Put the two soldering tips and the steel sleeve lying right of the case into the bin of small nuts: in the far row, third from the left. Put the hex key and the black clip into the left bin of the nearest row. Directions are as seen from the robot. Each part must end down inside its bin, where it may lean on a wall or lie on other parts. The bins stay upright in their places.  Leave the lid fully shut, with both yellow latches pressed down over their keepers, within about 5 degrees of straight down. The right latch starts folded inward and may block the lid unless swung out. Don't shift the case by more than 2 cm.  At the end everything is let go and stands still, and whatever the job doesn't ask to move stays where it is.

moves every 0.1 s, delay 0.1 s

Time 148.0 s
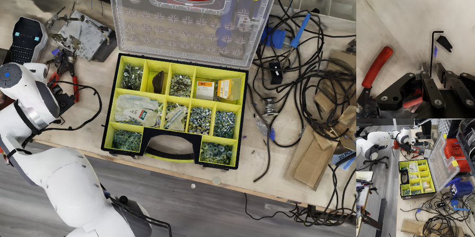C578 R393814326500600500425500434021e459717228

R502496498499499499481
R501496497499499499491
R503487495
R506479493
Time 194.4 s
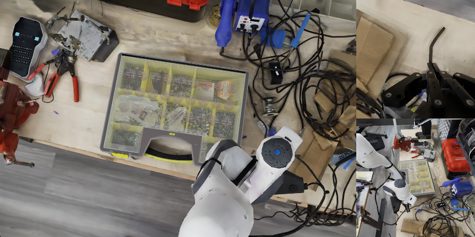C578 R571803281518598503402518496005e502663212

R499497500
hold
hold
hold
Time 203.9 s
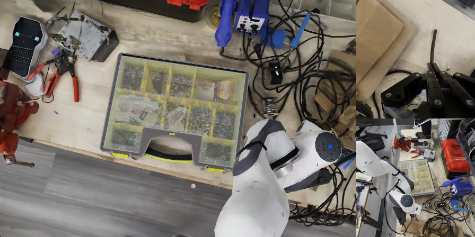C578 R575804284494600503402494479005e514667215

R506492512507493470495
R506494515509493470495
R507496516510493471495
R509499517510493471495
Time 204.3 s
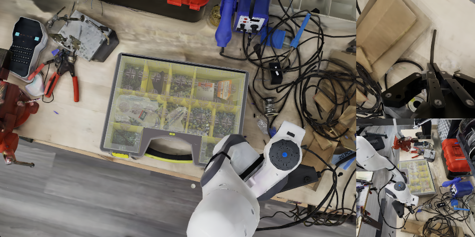C578 R577802287524596513407527473005e504666215

R512503519511493471495
R513507521511493472495
R513509522510494474495
R511510520508495480495
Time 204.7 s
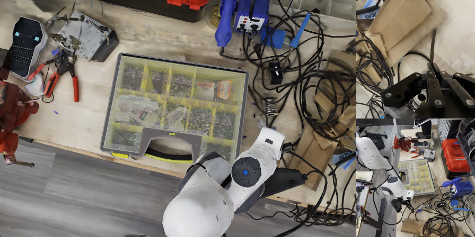C578 R578802290548584526421554471005e495671220

R510508519506497486495
R508506517504499492495
R507503516503500496495
R505501517503500498495
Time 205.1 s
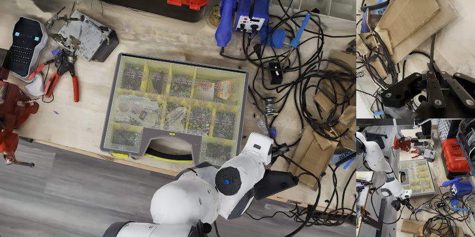C578 R580804291558575532431566471005e490679225

R504500517
R503501517
R502502516
R502503514
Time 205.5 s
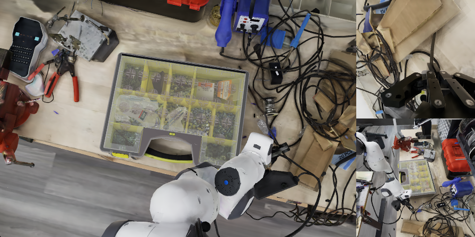C578 R581803292559573533432568472005e490680226

R502504510
R502505505
R502504501
R501502499
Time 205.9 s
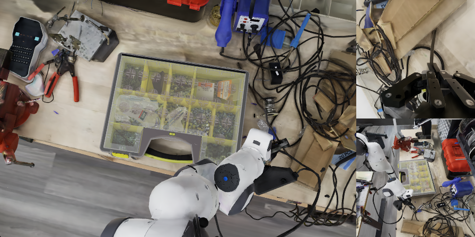C578 R581804295560572535433569473005e489682227

hold
hold
hold
R498500499
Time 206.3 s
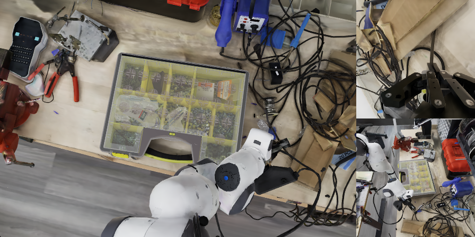C578 R582804295560572534433569473005e489683228

R498499499
R498499499
R498499499
R498499499
R498499500
R498499500500500501514
R498499500500500501511
R498499499500500501510
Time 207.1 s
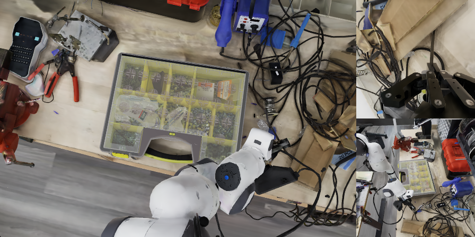C578 R582804295559573534432568473011e490683227

hold
hold
R499501498
R500501498
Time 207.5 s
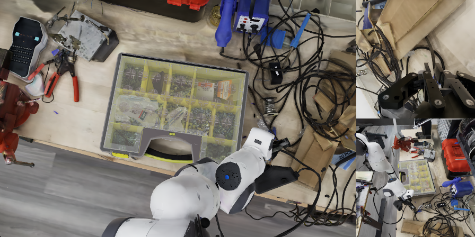C578 R581804296559573534431568473016e490682227

R500501498
hold
hold
hold
hold
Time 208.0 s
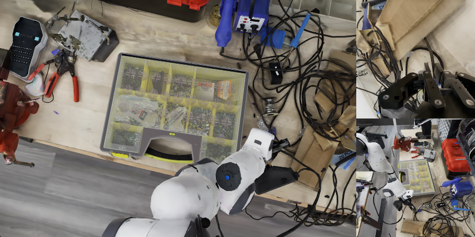C578 R581804295559574534431567473016e490682227

R502500501498499502500
R505501502497499504500
R504502501494498510500
R502503501492498514500
R501502502490497518500
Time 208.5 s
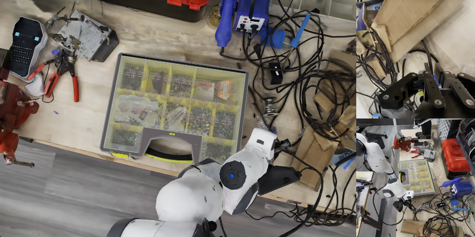C578 R581806294555578531428562469016e494679226

R499500503488497520500
R498501503488496521500
R497503502487496521500
R496507501487497521500
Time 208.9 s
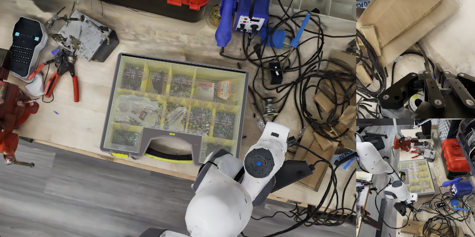C578 R581807293536591522418542461016e506671220

R496511500486497521500
R496513500486498519500
R496516500487499517500
R498516502491500512500
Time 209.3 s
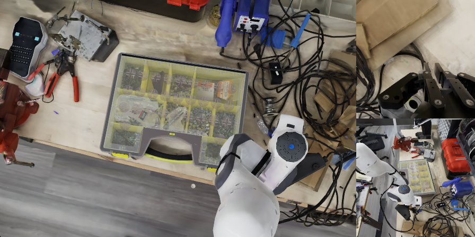C578 R579806292516598510414519453016e516668215

R499516503495500507500
R499518504497501503500
R499519504498501502500
R499519504
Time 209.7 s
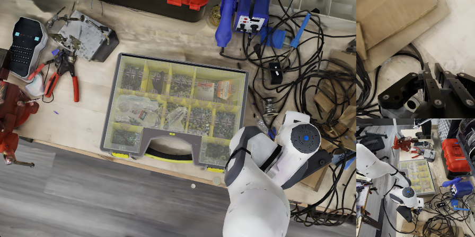C578 R579805291509599506413510451016e519668214

R500519503
R501517503
R502514502
R501509502
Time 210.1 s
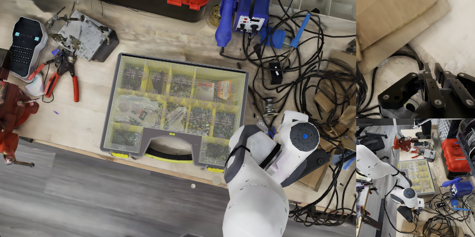C578 R578809292508600504413509452016e519670216

R501503501
hold
R499496500
R499496499
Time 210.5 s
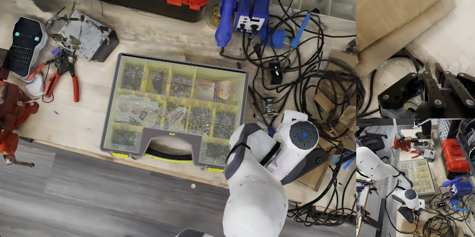C578 R579811293508600504413508452016e520672218

R499496498
R499497497
R499497497
R499497497
R498497497
R498497497
R498498497
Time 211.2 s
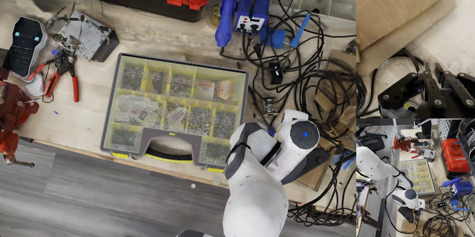C578 R579810293508600504413508452016e520672218

R498499497
R498500497
R498501497
R499501498
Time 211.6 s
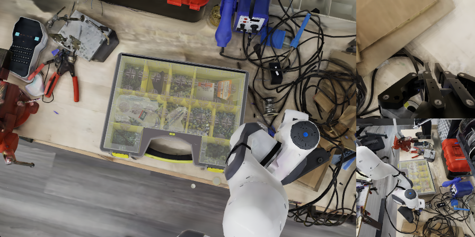C578 R579810292507600504413508452016e520671217

hold
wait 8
R501492501
R501485501
R500463499
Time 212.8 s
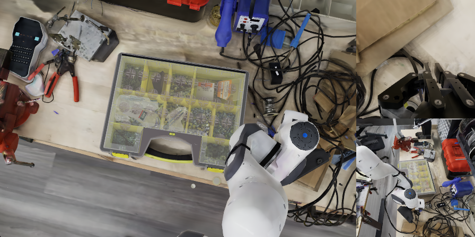C578 R579809292508600504413509452016e519670217

R498445496
R493429482497504503540
R489419469496507505540
R488421457495510506540
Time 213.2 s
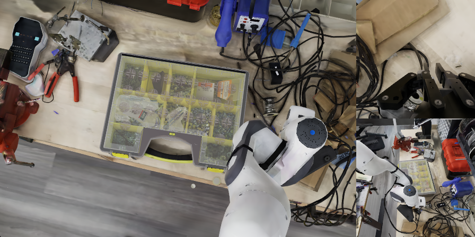C578 R579796292507600505412509453024e517664211

R487427450495511507540
R488446455496510505540
R489462463496508504540
R492480476496506502531
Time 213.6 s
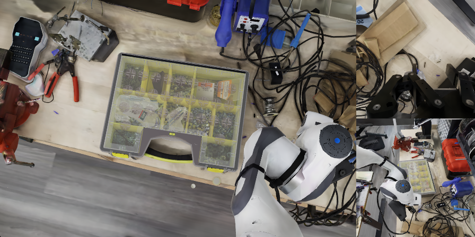C578 R577775281501600503409502459062e514653196

R494492486496504500521
R497498493497503499512
R499500496497503499500
R501499497497503499500
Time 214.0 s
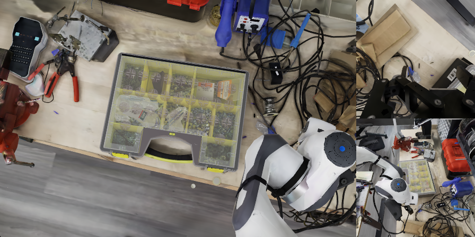C578 R575771277499600502408500461088e513651190

R503498498497503498500
R503498498498502499500
R502498499
R502498500
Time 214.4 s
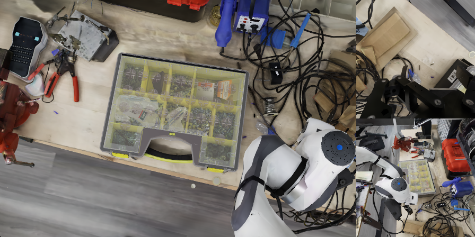C578 R575772277500600500407500463088e513651191

R502498501
R501498502
R501498502
R501499502
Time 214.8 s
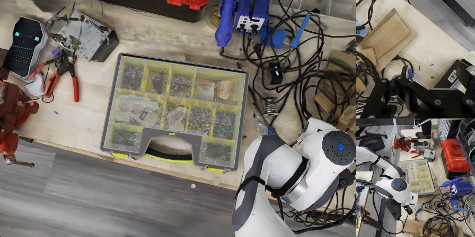C578 R576771276500600500407500463088e513651190

hold
hold
hold
hold
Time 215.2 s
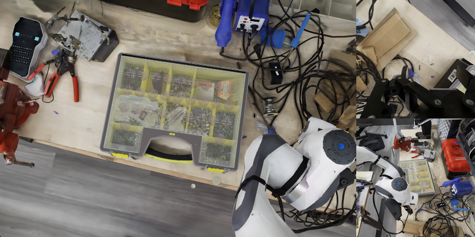C578 R576771277500600500407500463088e513651190

hold
hold
hold
hold
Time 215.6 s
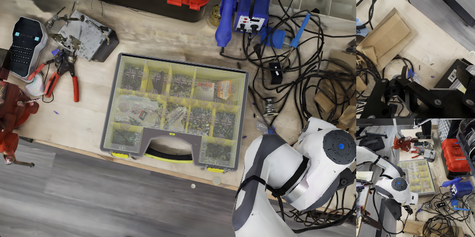C578 R576771277500600500407500463088e513651190

hold
hold
hold
hold
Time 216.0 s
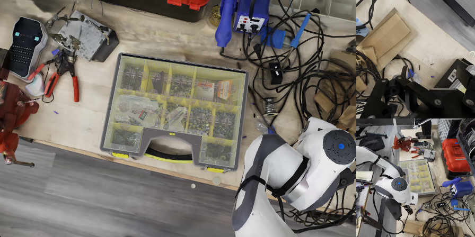C578 R576771277500600500407500463088e513651190

hold
hold
hold
hold
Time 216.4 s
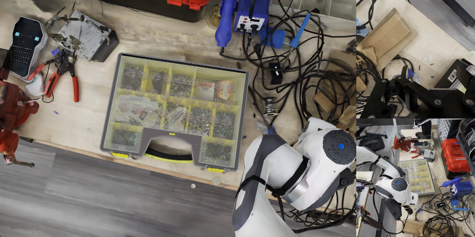C578 R576771277500600500407500463088e513651191

done
